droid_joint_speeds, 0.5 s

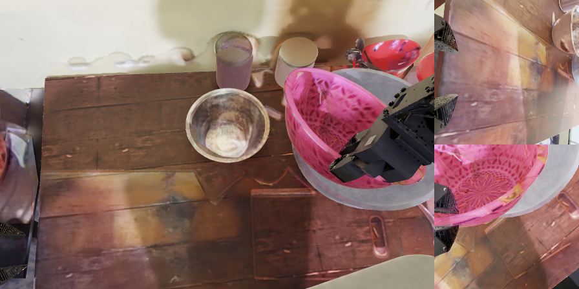R joints -114 -53 96 -118 26 -71 55, 356 -134 282, 21 17 -96, -76 65 -5, 13. L joints 17 57 10 -66 25 -28 -86, 291 432 48, 16 -79 -59, -98 -20 0, 55. Camera 148 59 819, 42 -2 -91, -5 -100 0

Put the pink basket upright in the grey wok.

[0.14, -0.02, 0.14, -0.15, 0.23, 0.13, 0.17, 1.00, 0.00, 0.00, 0.00, 0.00, 0.00, 0.00, 0.00, 0.40]
